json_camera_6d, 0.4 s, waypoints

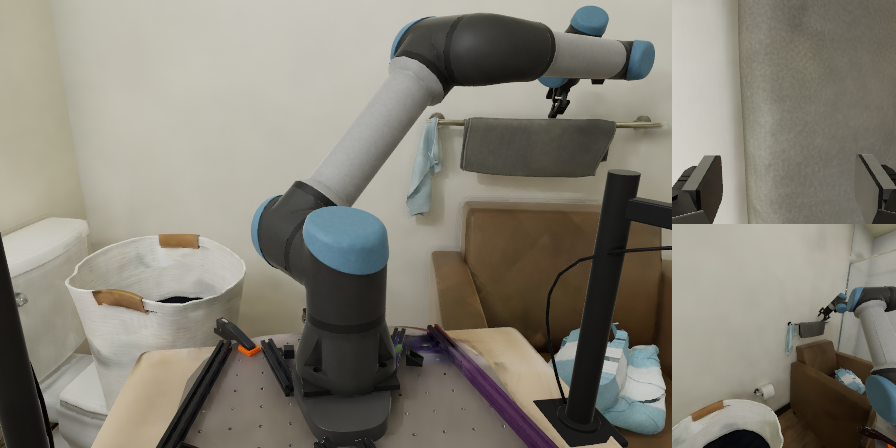R 597 -331 1339, 10 43 90, -10 90 -43, 59. Camera 450, 0 -95 -31
{"arm": {"position": [0.597, -0.331, 1.339], "rotation": [0.990, 0.047, -0.134, -0.100, 0.899, -0.425], "gripper": 0.059}}

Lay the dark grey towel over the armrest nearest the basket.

{"arm": {"position": [0.593, -0.339, 1.352], "rotation": [0.991, 0.047, -0.124, -0.094, 0.911, -0.402], "gripper": 0.060}}
